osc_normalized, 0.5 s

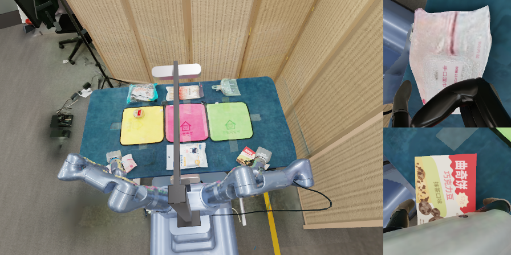R 222 -407 54, 8 28 -96, 72 -68 -14, 104, tips 4 67 145, 4 161 145, -14 84 91, -31 83 84, -45 82 69. L 256 398 35, -13 -24 -96, 88 43 -23, 102, tips 12 64 141, 20 157 143, 32 81 98, 42 80 77, 56 83 63. Camera -144 -27 1236, 46 -2 -89, -7 -100 -2

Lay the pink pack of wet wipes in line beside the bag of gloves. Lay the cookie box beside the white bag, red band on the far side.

[-0.050, 0.054, -0.042, -0.123, -0.134, 0.008, -1.00, 0.000, 0.000, 0.000, 0.000, 0.000, 0.000, 0.000, 0.000, 0.000, 0.000, 0.000, 0.000, 0.000, 0.000, 0.000, -0.064, -0.030, -0.045, 0.087, -0.191, -0.006, -1.00, 0.000, 0.000, 0.000, 0.000, 0.000, 0.000, 0.000, 0.000, 0.000, 0.000, 0.000, 0.000, 0.000, 0.000, 0.000]
